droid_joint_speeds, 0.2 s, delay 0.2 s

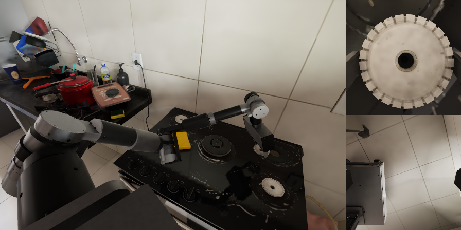R joints 137 -66 -90 -107 36 150 15, 463 -415 104, 4 1 -100, 1 -100 -1, 82. L joints -137 -83 130 -82 -32 90 -10, 769 222 71, 35 -22 -91, -53 -85 0, 67. Torso joints 553. Base. Head 51 34. Camera 112 57 623, 52 64 -56, 78 -63 1

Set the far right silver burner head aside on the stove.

[0.00, 0.00, 0.00, 0.00, 0.00, 0.00, 0.00, 0.00, 0.23, 0.06, 0.02, -0.09, 0.07, -0.11, -0.01, 0.33, 0.000, 0.000, 0.000, 0.00, 0.00, 0.00]
